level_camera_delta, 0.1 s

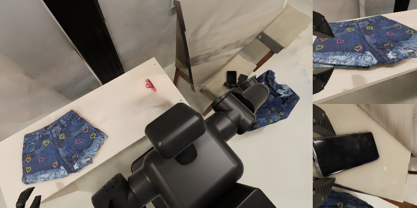R 600 1274 580, 19 77 61, 94 4 -34, 85. L -576 919 -140, -12 69 72, 14 73 -67, 60. Camera 1038, 0 95 32, 100 0 0

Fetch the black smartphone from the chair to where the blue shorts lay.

R493499494500500500486 L500500500500500500501
